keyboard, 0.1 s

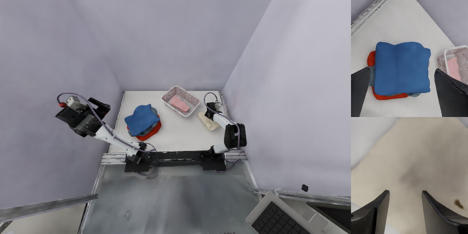R 351 867 535, 40 72 57, 82 0 -58, 44. L -408 535 353, -29 44 85, 69 -52 50, 87. Camera 955, 2 86 51, 100 -3 0

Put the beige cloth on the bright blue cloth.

R> f1 x1
